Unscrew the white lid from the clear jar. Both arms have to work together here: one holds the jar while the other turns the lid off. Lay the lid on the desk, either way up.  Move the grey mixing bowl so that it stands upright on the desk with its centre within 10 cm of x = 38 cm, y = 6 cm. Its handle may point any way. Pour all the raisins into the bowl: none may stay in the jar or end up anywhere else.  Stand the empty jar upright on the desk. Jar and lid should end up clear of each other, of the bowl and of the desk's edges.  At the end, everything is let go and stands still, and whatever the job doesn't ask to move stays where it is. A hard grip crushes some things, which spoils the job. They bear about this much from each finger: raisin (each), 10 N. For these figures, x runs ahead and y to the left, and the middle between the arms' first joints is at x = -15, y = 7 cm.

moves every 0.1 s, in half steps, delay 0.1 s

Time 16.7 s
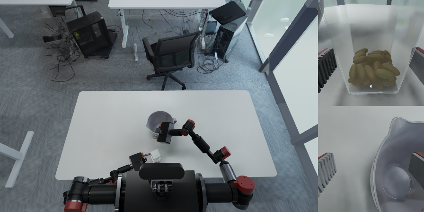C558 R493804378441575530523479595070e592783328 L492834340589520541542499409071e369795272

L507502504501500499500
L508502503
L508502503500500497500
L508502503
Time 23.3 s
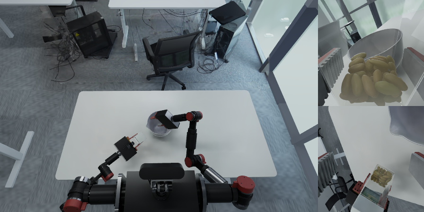C558 R492773386433570524564571471070e549770318 L465792366571509570561541432057e369795257

L496500501
hold
hold
hold
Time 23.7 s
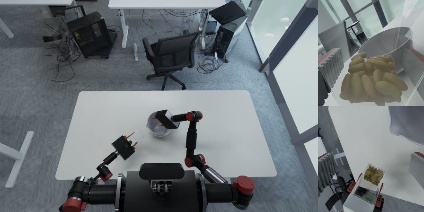C558 R492773386433570524564571471070e549770318 L463791367569508572562543435057e370795255

L500502503501498501490e504502499
L504504510504494504490e524512494
L508508520507490507490e550524489
L512512530508486509490e576532484
L517514536508480512490e598534482
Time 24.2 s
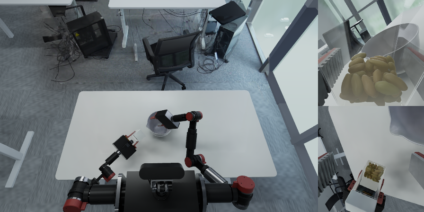C558 R492773386433570524564571471070e549770318 L464793370565508576564548440057e378798254

L521510540508476512490e615532483
L521508543508476514490e628524485
L522504545507476516490e636514491
L522500545504474516490e639502496
